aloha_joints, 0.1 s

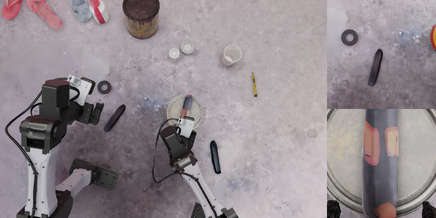R joints 50 103 62 -22 23 38, 313 -13 255, 57 6 -82, 10 -99 0, 63. L joints 12 77 98 -85 7 11, 273 317 501, 45 -3 -89, -3 -100 2, 94. Camera 235 35 1291, 12 5 -99, 34 -94 -1
[0.202, 1.349, 1.717, -1.479, 0.124, 0.191, 1.00, 0.876, 1.795, 1.083, -0.389, 0.406, 0.664, 0.67]

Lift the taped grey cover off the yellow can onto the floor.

[0.202, 1.349, 1.717, -1.479, 0.124, 0.191, 1.00, 0.850, 1.872, 1.077, -0.297, 0.389, 0.639, 0.66]
